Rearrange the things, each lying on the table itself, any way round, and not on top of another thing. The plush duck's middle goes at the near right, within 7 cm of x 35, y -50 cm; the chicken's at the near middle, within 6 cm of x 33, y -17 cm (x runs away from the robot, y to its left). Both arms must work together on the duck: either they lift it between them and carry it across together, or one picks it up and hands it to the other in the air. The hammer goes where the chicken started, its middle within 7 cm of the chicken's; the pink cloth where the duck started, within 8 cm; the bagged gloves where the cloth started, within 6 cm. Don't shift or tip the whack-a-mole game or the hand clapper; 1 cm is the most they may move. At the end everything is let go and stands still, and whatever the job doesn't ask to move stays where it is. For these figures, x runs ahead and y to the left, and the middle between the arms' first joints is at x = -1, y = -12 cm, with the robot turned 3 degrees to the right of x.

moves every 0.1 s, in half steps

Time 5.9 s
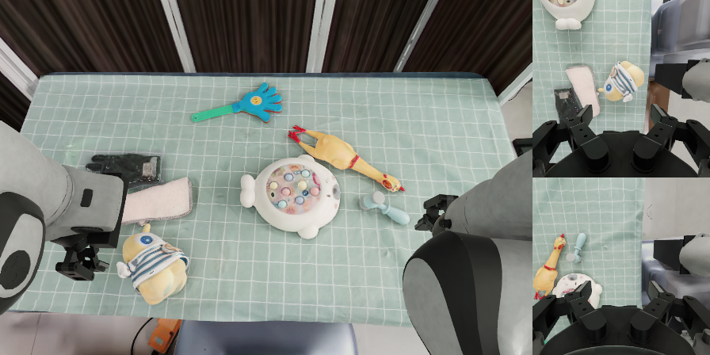C566 R566640273499600500492500400085e559558154 L439640281501600501498501400085e435557163

R473510496501504502466 L495510503499504498466
R447518493501506504466 L490522507498506494466
R409532487503510505470 L483538514496510491470
R391538485505514507479 L481544515498512489479
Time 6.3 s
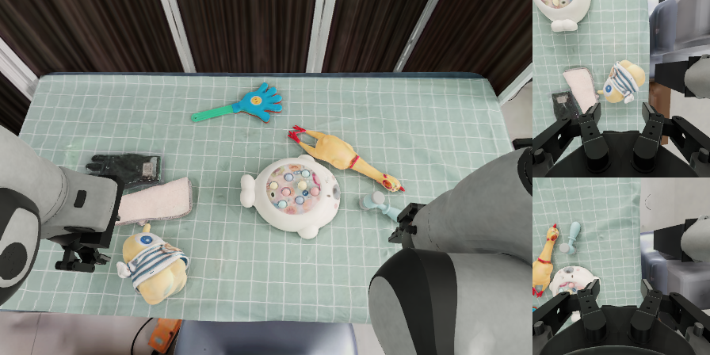C566 R553645271496600501486501401057e560559153 L437645283505600499493499400056e434555166

R379544483506514508489 L479550519497516488490
R378544484504514509500 L476556519497518485500
R379544486504516509500 L471564522494518485500
R377544487503516508500 L472564524494520485500
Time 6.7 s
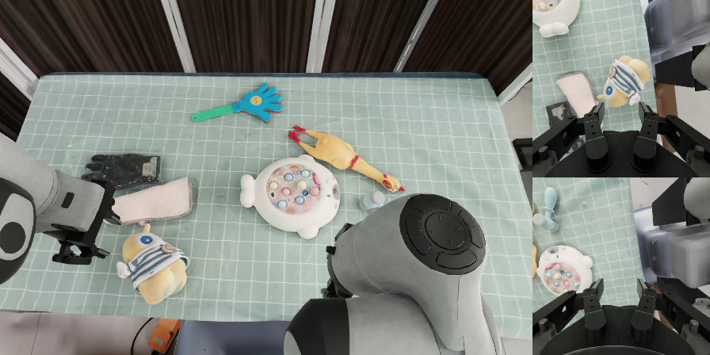C566 R528653267489599505475502403051e561559152 L431658286514599494479497402051e431552178

R377546487503516508500 L474562525494520485500
R377544487503514508500 L472560526496518483500
R376544485504514509500 L471562525496518483500
R376544485504516509500 L472564524495520482500
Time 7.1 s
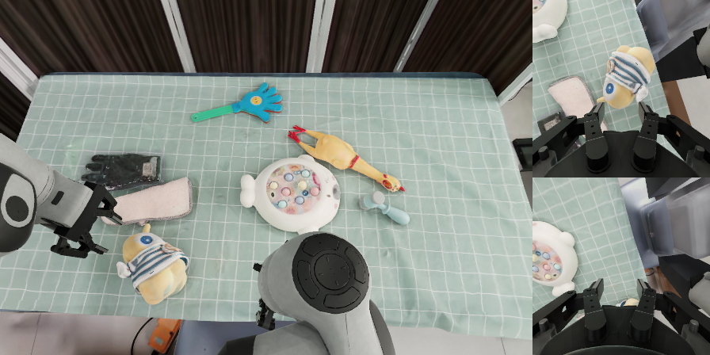C566 R505661264485599508465502406051e560556159 L426669290523597489467497406051e429550194

R376544485504516509500 L472564524494520485500
R376544488504516509500 L471562525494520485500
R380556490502516511500 L472558524494518485500
R386566493502516511500 L474554522494516485500
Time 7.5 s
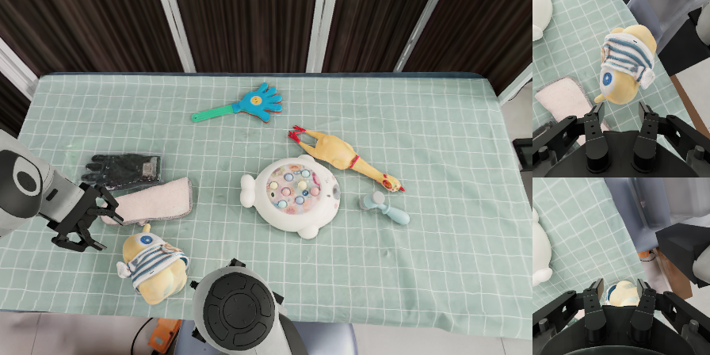C566 R477673260478597512453501412051e552551177 L419684294533592480452498412051e430552217

R411584505504516509500 L477546520497514488500
R429594512506514508500 L482538517498512489500
R459582514503512505500 L486528512499510491500
R470566513502508506500e499524651 L488522508497506492500
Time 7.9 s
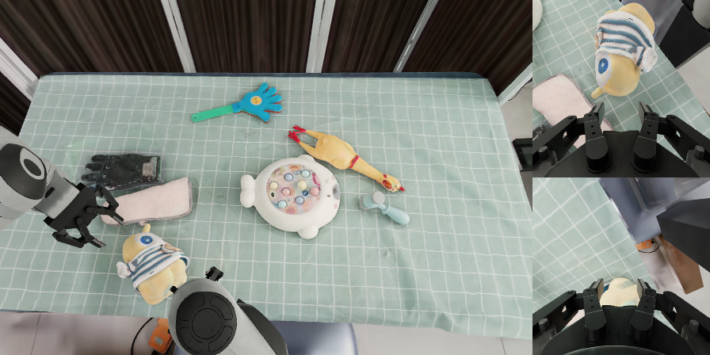C566 R466688262476596517445501416051e545552203 L416691297537590475445500417051e431556230

R480540506501506504500e502518595 L496512505
R484528498e498514562 L499502503
R494518495e498508533
R497500502
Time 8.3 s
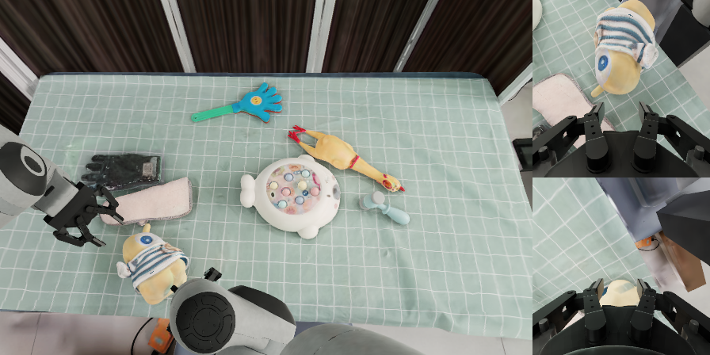C566 R464692263474595517444499417051e545554214 L415692298538589475444500417051e431557232

R497496499
hold
hold
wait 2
R491524508 L508526497
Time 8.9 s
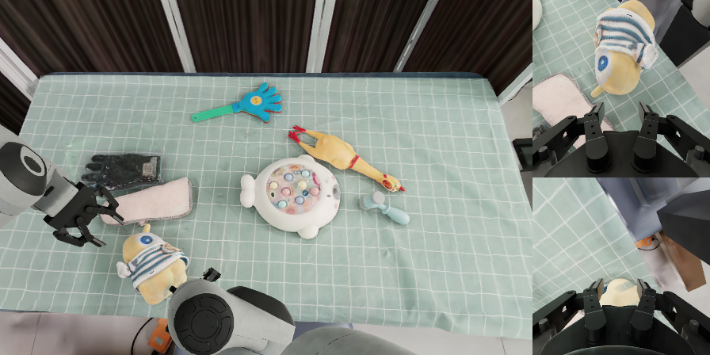C566 R464693263475595517444500417051e544555215 L416692297538589475444500417051e431557233

R481550518 L515552494
R472566526 L520568491
R470560530501498502500 L522560493
R470528523 L519532492
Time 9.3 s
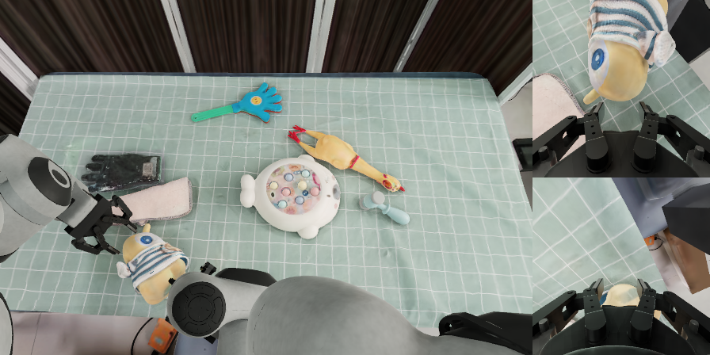C566 R459704267475595517444500417051e535561225 L420704295538589474444500417051e433560239

R473516514 L518518490
R480508521 L518510488
R480510521 L523506487
R484506508 L515504490
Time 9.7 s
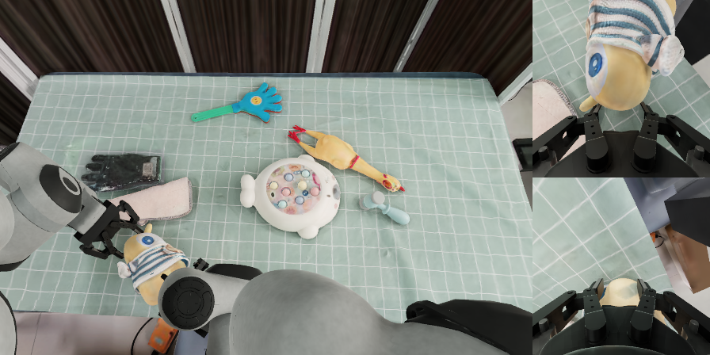C566 R455706270475595517444500417051e531563226 L423706294538589475445500417051e433560238

R489500505e491502494 L507502493
R495474506e509486482 L503480493
R495452506 L503458493
R497428507 L504434492
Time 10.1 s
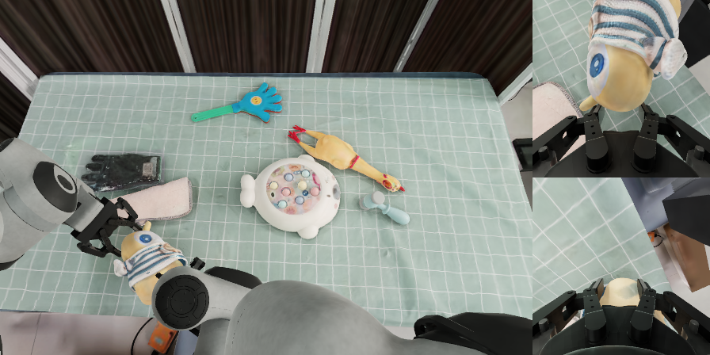C566 R454701270475595517444500417051e534561223 L423700294538589476445501417051e433558234

R500424507 L505428489
R501436504 L504442488
R498448504 L504454488
R498472504 L503480491
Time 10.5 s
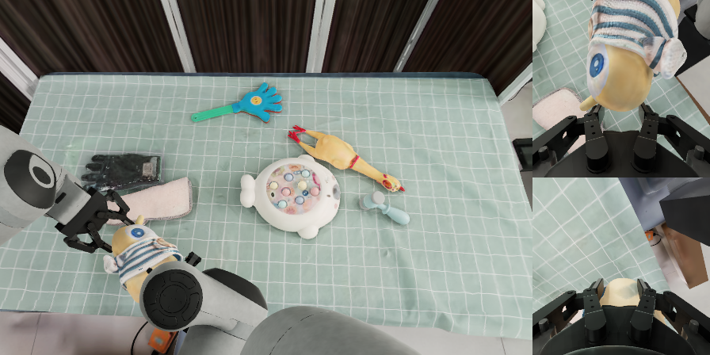C566 R454689269475595517444500417051e541556217 L423688294538589476445501417051e432554224

R497490507 L503496491
R497498507 L504504492
R497498507e495500496 L504504492
R496496508 L503502493
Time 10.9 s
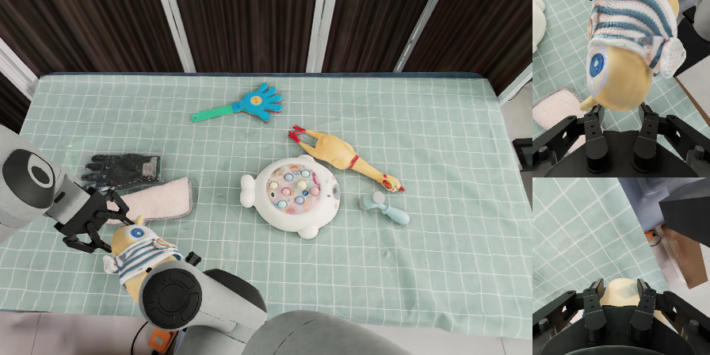C566 R455689269475595517444500417051e541556216 L423688294538589476445501417051e432554224

R496494508 L503502493
R497494507 L504502492
R498494508 L505502494
R497494507 L504502492
R497494507 L503502493
R497494507 L503502493
R497494507 L503502493
R497494507 L503502493
R517490508 L524498493
R537486509 L545494491498500501500
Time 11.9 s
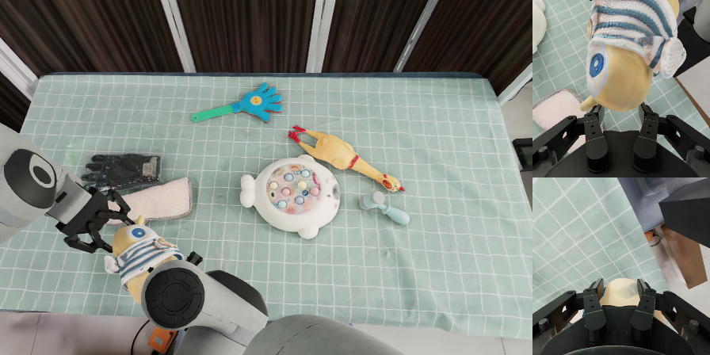C566 R457689270475595517444500417051e542555214 L426688294538589475445500417051e432553223

R562480509501498502500 L573488489500498500500
R571478508 L581486488
R582478507499498503500 L595486486499498498500
R592476507501498502500 L605488487
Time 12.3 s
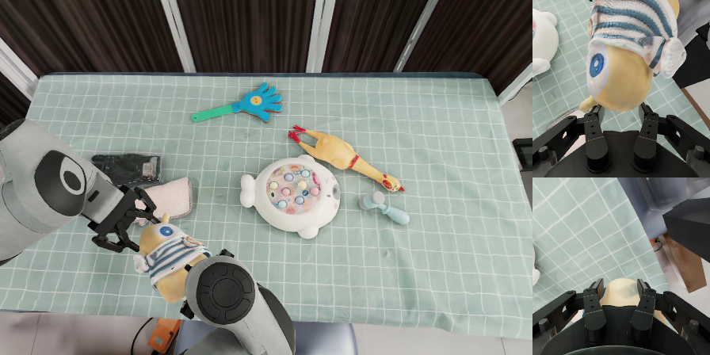C566 R474686270475596516446500416051e546551202 L442685293538590477446501416051e434552218

R599480507502496503500 L612492487496498498500
R599482507 L612494487
R599488507502498503500 L609498486497498499500
R600490509501496502500 L610500488500496500500
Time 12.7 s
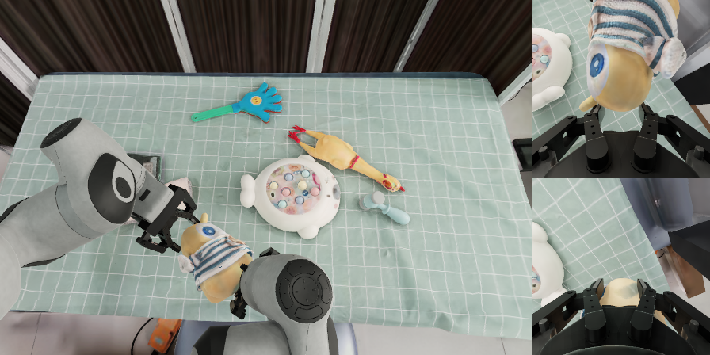C566 R496685270475595516448500415051e552550188 L464683293538589477448500414051e437551215

R599490507 L610500488
R599492507 L610502488499498498500
R599492507502498503500 L610502488
R600490509502496503500 L611504489497498499500
